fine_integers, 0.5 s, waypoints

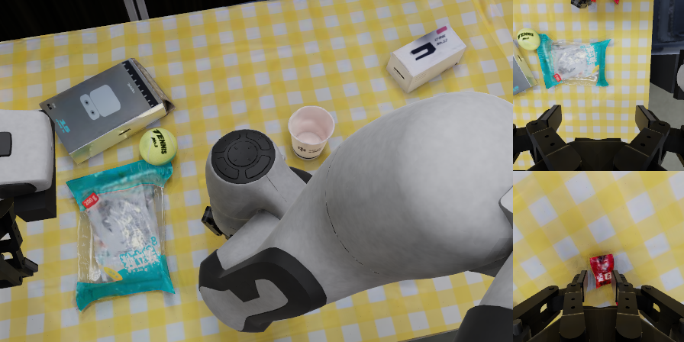R 364 13 35, 1 1 -100, -46 -89 -1, 30. L 332 252 321, 2 -2 -100, -100 -1 -2, 85. Camera 114 35 880, 40 -6 -91, -16 -99 0
36397,1306,3486,-30456,7372,-118,2999,33164,25234,32120,22265,-22135,366,8497

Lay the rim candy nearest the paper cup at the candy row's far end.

35867,-8098,8757,-28507,14457,730,5596,33159,25234,32116,22264,-22135,363,8500
